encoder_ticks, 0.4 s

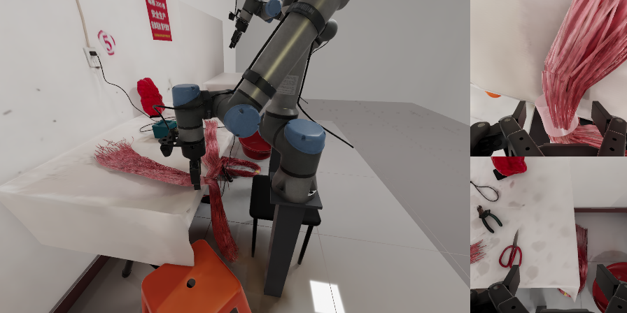R joints -73 -55 -111 -77 81 14, 380 -479 1148, 48 -2 -88, -2 -100 2, 87. L joints -60 -85 -146 -39 90 11, 337 451 747, 1 0 -100, 31 -95 0, 78. Camera 121 932 1159, 14 -84 -52, -99 -16 0
1214,1424,785,1177,2972,2209,87,1364,1079,390,1608,3072,2174,78

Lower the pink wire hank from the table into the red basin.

1214,1424,785,1177,2972,2209,87,1364,1077,389,1611,3073,2174,38
